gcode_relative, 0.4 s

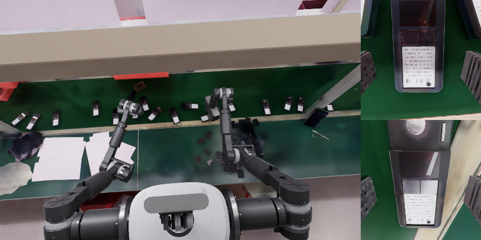R 605 -236 35, 1 1 -100, -96 -26 -1, 73. L 658 265 39, 27 -3 -96, -9 -100 0, 72. Camera 14 -15 1316, 41 -2 -91, -7 -100 -1

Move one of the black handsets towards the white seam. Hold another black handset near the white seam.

T1 G91 G1 X-0.7 Y-0.1 Z-12.9 A0.2 B0.0 C0.0 S72.6
T2 G91 G1 X-0.1 Y-1.0 Z-12.3 A0.0 B0.0 C0.0 S72.4
